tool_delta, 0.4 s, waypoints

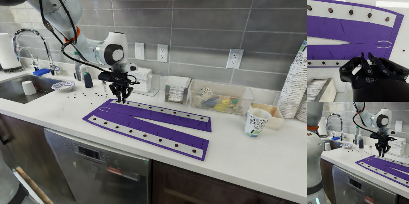R -168 414 758, -3 100 0, -94 -3 34, 24. Camera 481, 1 49 87, 100 -1 0

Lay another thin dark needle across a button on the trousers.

R555663505503500470499
